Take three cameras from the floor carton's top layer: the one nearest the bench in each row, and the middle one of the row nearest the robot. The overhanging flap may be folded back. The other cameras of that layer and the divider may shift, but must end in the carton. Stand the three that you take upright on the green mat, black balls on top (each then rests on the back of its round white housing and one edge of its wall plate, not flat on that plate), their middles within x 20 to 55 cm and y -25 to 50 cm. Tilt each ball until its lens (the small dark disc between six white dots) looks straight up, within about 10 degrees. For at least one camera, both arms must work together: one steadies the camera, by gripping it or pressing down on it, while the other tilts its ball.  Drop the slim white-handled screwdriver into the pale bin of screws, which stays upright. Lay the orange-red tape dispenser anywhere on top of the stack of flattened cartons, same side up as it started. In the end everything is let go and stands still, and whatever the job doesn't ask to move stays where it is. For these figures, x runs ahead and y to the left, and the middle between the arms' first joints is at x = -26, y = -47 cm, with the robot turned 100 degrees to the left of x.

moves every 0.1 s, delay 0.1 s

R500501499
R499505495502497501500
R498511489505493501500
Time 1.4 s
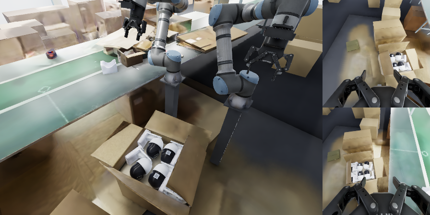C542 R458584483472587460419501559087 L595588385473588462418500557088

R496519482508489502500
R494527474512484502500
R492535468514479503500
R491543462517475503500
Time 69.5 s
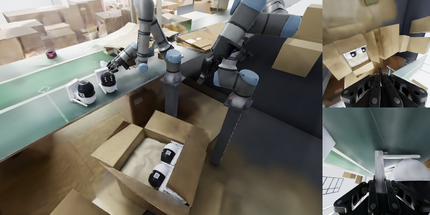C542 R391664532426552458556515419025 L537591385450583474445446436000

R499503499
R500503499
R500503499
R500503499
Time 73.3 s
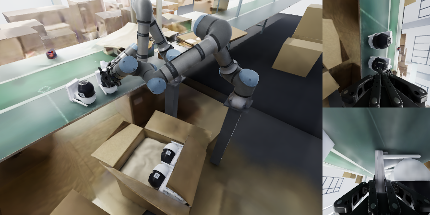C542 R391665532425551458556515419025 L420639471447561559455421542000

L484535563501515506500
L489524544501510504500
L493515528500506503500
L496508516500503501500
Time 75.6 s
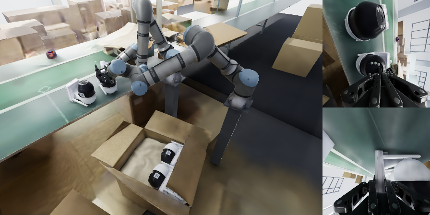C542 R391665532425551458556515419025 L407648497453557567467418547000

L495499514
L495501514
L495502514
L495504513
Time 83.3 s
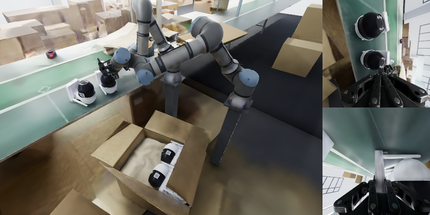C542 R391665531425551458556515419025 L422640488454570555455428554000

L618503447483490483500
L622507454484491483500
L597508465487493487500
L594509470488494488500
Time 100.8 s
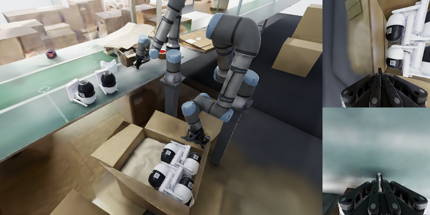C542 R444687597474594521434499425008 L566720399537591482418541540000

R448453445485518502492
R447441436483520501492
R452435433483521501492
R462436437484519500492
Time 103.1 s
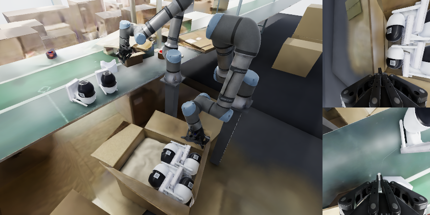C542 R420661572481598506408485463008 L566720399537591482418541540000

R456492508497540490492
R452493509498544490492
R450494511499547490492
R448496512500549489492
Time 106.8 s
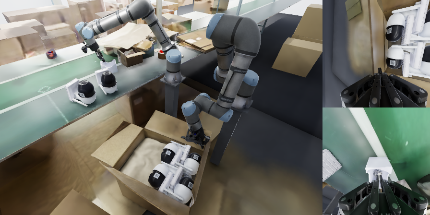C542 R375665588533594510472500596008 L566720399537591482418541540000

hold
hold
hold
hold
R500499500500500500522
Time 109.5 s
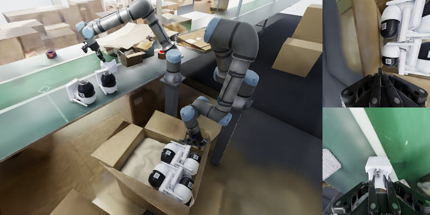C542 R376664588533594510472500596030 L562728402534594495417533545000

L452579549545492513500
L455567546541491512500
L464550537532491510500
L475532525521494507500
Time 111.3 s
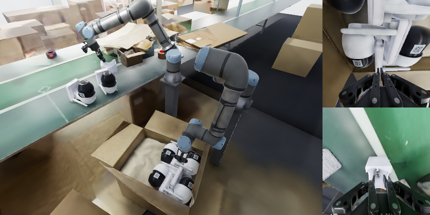C542 R376664588533594510472500596030 L546755419519587545410497544021

L500511500500499501515
L500512500
L500513500
L500513500
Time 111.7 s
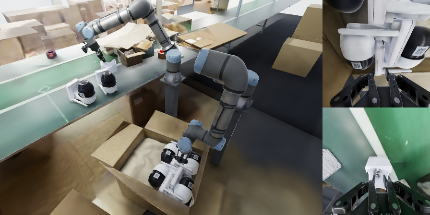C542 R376664588533594510472500596030 L546757419518587546410496543037

L500512500
L499511500
L499510500
L499510500
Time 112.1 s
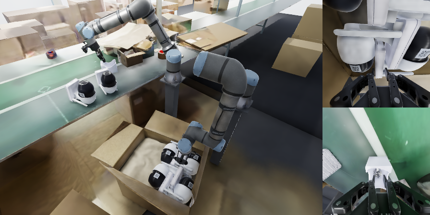C542 R376664588533594510472500596030 L546760419518587546410496543037

L499509500
L499508500
L499507500500500500493
L499506500500500500493
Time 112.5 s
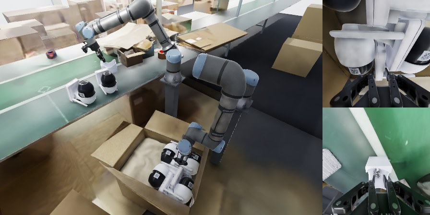C542 R376664588533594510472500596030 L546762419518587546410496543037

L499505500500500500493
L499505500
L499505500
L500505500
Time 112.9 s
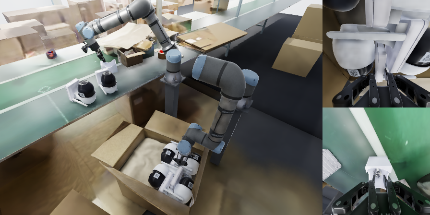C542 R376664588533594510472500596030 L546763419518587546410496543030

L500504500
L500504501
L499503500
L499504500
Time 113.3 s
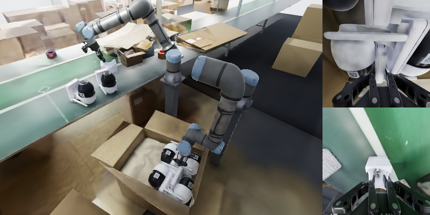C542 R376664588533594510472500596030 L546765419518587546410496543030

L499504500
L499504500
L499504500
L499504500
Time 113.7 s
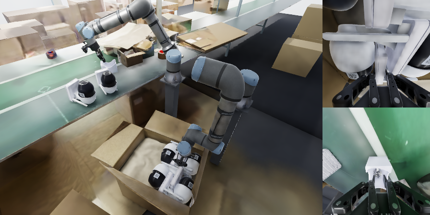C542 R376664588533594510472500596030 L546765419518587546410496543030

L499503501
L500502501
hold
hold
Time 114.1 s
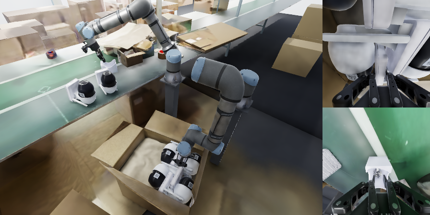C542 R376664588533594510472500596030 L546766419518587546410496543030

hold
L500500501500500500470
L500500501500500500470
L500500500500500500470
hold
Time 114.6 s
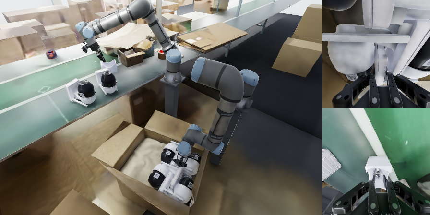C542 R376664588533594510472500596030 L546766419518587546410496543027

L499500500500500500476
L499500500500500500475
L499500500500500500475
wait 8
L500490498
L498464496
L497432496
L498403497
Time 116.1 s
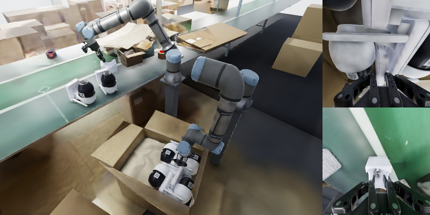C542 R376664588533594510472500596030 L545764419518587546410496543025

L500391500
L503403503
L503430504
L503457504
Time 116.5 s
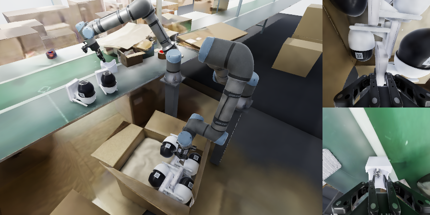C542 R376664588533594510472500596030 L545741418518587546410496543025

L502477503
L501488501
L501494501
L501497500
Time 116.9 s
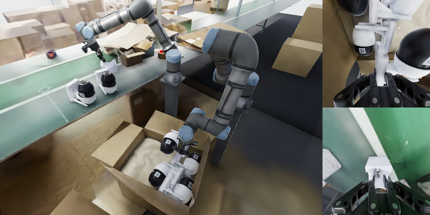C542 R376664588533594510472500596030 L545733419518587546410496543025

hold
hold
hold
hold
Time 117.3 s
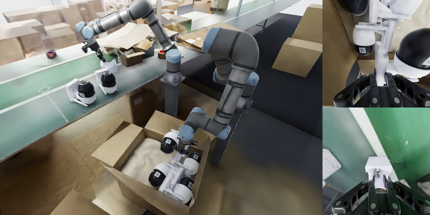C542 R376664588533594510472500596030 L546732419518587546410496543025

hold
L496499500499502502490
L483495502496505506490
L464488506491511512490
L440477514486518519490
L417464524481525527490
L397449538478531534490
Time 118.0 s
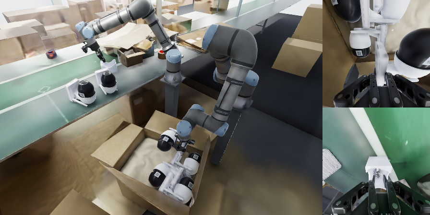C542 R376664588533594510472500596030 L539730420514591539414491550025

L415456534482526529490
L406442548481530533490
L402428564480534537490
L421439556484528530490
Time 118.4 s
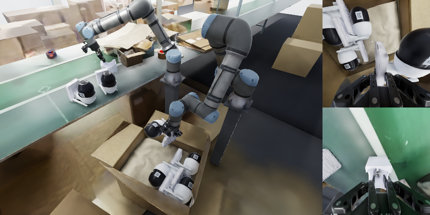C542 R376664588533594510472500596030 L514717430494598520435481574025

L417424574482532535490
L441442558487524525490
L438427575486528530490
L439415590485531534490
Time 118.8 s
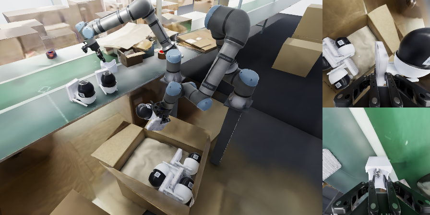C542 R376664588533594510472500596030 L496701445472595511460478589025

L452429576488525528490
L457421587488527530490
L466422588489526529490
L473425585490524527490
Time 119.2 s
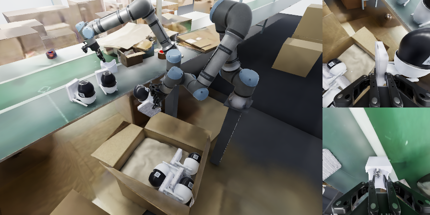C542 R376664588533594510472500596030 L485685462454588510484481597025

L481438571492520522490
L488456549495514515490
L494473530497508509490
L497486516498505505490
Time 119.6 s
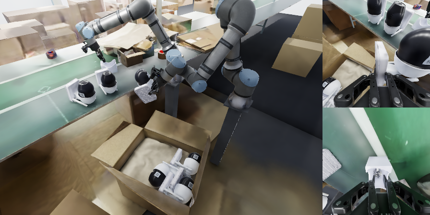C542 R376664588533594510472500596030 L480670479440579513504486599025

L498493509499502503490
L499496505
L499498503
L500499502
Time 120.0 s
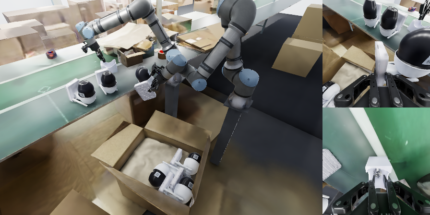C542 R376664588533594510472500596030 L479668482438577514507488599025

hold
hold
hold
hold
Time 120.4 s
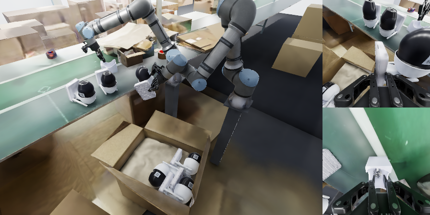C542 R376664588533594510472500596030 L479668483437577514507488599025

hold
L491499503500502501490
L469496515498508506490
L439494534496516513490
L410493559494524521490
L391495583492531527490
L411497572494526523490
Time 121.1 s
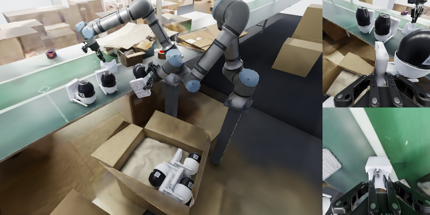C542 R376664588533594510472500596030 L467666489433571519519491598025

L412502586493528525490
L422508593493528526490
L432511595493527525490
L447512583494523522490
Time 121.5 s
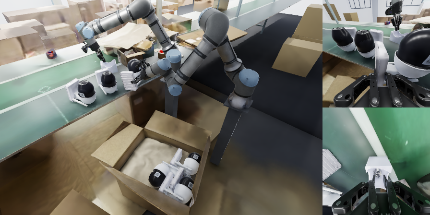C542 R376664588533594510472500596030 L445666509425558532542503591025

L466510559496516515490
L481507537497510509490
L490504520499505505490
L495503510499503502490
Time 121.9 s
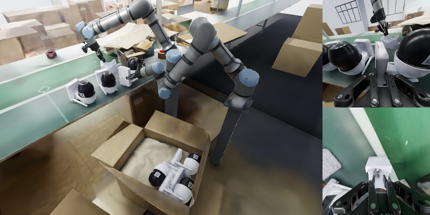C542 R376664588533594510472500596030 L435668525423548542554513583025

L498502505
L499501502
hold
hold
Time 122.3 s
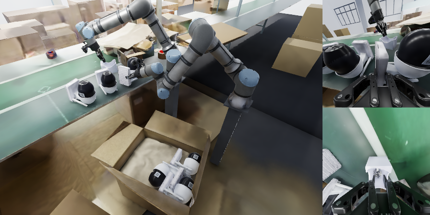C542 R376664588533594510472500596030 L434668527423547543555515582025

hold
hold
hold
R500500500500500500470 L500502499501499501490
R500500500500500500470 L501503499
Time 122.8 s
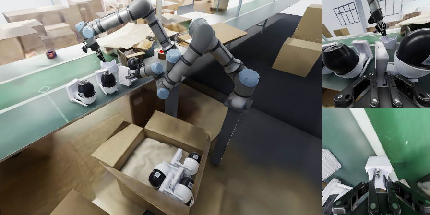C542 R376664588533594510472500596030 L434669527423547543555515582025

R500500500500500500470 L501504499502499501490
L501505499
R500500500500500500477 L501505499503500501490
R500500500500500500492 L501505498
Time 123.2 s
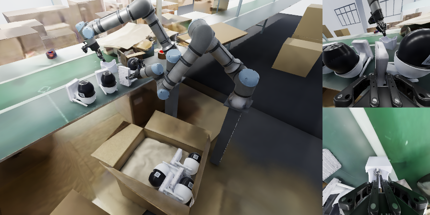C542 R376664588533594510472500596000 L434670527423546544555514582025

L501505498
L501504498502499501490
L501504499
L501504499
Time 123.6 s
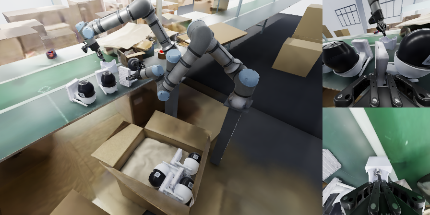C542 R376664588533594510472500596000 L435671527422545545555513583025

L501504499
L500503499
L500503499
L500503500
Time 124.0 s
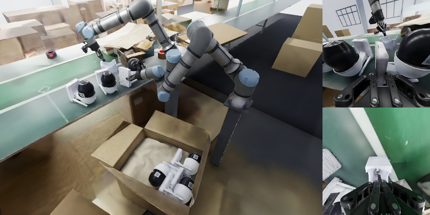C542 R376664588533594510472500596000 L435671527422544544554513583025

L500503500
L500503500
L500503500
L500502500
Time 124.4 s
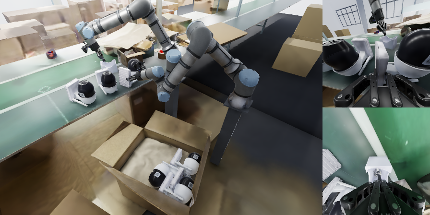C542 R376664588533594510472500596000 L435672527422544544554513583025

hold
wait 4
R501499499500502500500
R506497498501505500500
R514493496503511501500
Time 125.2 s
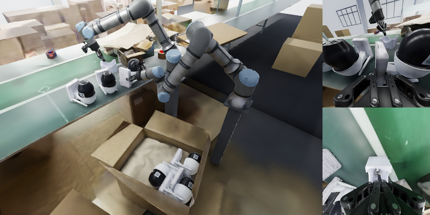C542 R376664588533594510472500596000 L435672527422544544554513583025

R524489494505517502500
R534486492507524504500
R542484489508529505500
R550483488509534505500
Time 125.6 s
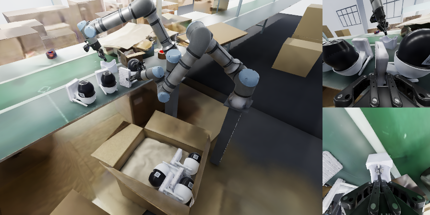C542 R382662586532594509487495599000 L435672527422544544554513583025

R556483487510538505500
R560484487510540505500
R562486488510540505500
R561489488510539505500
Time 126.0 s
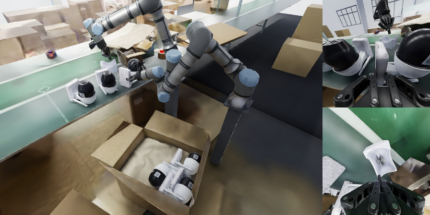C542 R394658584531595507515488598000 L435672527422544544554513583025

R558492489509537505500
R552494491508533504500
R544496492507527503500
R533498494505520502500
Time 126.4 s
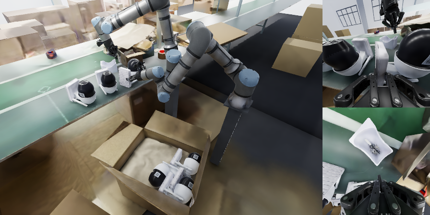C542 R407656581529596505544482588000 L435672527422544544554513583025

R521499496503513501500
R512499497502508501500
R506500498501504501500
R503500499
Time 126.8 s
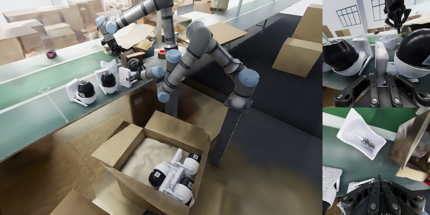C542 R414656580529596504556480580000 L435672527422544544554513583025

hold
hold
hold
hold
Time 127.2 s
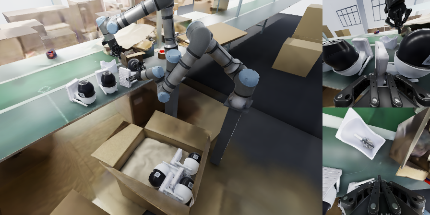C542 R414655580528596504557480579000 L435672527422544544554513583025

hold
R501499500
R503497499501504501500
R508494499501508502500
R514490497502514504500
R519487496503520505500
R525484495504526507500
R530482495504531508500
